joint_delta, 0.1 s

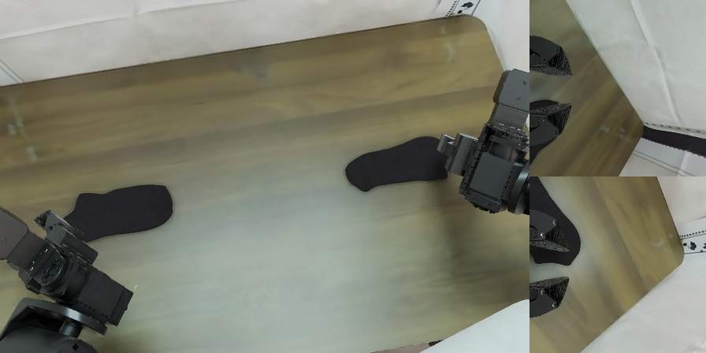R joints -8 -13 -6 -106 -64 60 -63, 495 -331 71, 51 -29 -81, -50 -87 0, 33. L joints 7 22 -5 -118 61 23 72, 451 369 108, 58 52 -63, 72 -69 9, 33. Camera 156 65 880, 39 -7 -92, -17 -99 0

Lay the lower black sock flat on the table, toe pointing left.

R564467480395470490482501 L500500500500500500500501
